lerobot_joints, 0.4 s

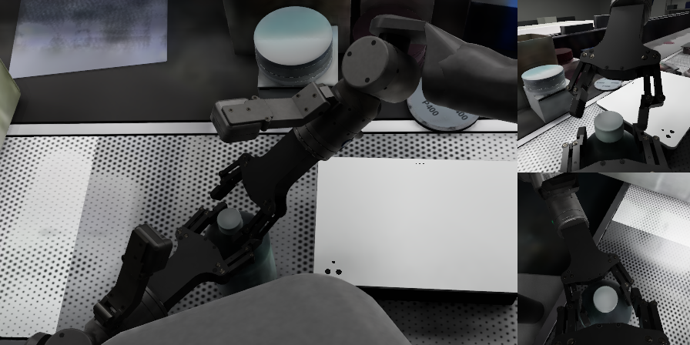R joints 91 44 -111 -87 61 4 49, 420 -24 204, -8 78 -62, 99 11 1, 61. L joints -4 30 31 -101 -26 2 -31, 421 -27 165, 46 -89 -8, -89 -46 -1, 58. Camera 4 -4 948, 52 -8 -85, -29 -95 -9
{"right_j1.pos": 91.1, "right_j2.pos": 43.9, "right_j3.pos": -110.8, "right_j4.pos": -86.8, "right_j5.pos": 61.0, "right_j6.pos": 3.8, "right_j7.pos": 49.3, "right_grip.pos": 84, "left_j1.pos": -4.1, "left_j2.pos": 30.4, "left_j3.pos": 30.6, "left_j4.pos": -100.7, "left_j5.pos": -26.1, "left_j6.pos": 2.3, "left_j7.pos": -30.6, "left_grip.pos": 80}

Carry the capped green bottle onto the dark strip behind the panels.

{"right_j1.pos": 90.3, "right_j2.pos": 40.8, "right_j3.pos": -110.7, "right_j4.pos": -81.4, "right_j5.pos": 60.0, "right_j6.pos": 0.0, "right_j7.pos": 55.3, "right_grip.pos": 85, "left_j1.pos": -4.0, "left_j2.pos": 30.5, "left_j3.pos": 30.7, "left_j4.pos": -100.6, "left_j5.pos": -26.1, "left_j6.pos": 2.5, "left_j7.pos": -30.6, "left_grip.pos": 25}
